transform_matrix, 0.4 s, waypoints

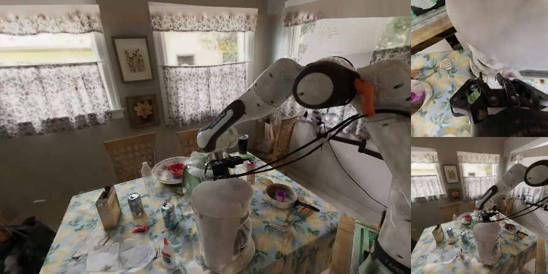R 515 52 178, -45 26 -85, 52 86 -1, 46. Camera 158 552 722, 63 -68 -36, -75 -66 -7
matrix: -0.729 0.516 -0.449 0.515 0.445 0.856 0.262 0.052 0.520 -0.008 -0.854 0.178; gripper: 0.046

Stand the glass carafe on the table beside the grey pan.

matrix: -0.729 0.521 -0.443 0.516 0.451 0.853 0.262 0.052 0.515 -0.009 -0.857 0.177; gripper: 0.006
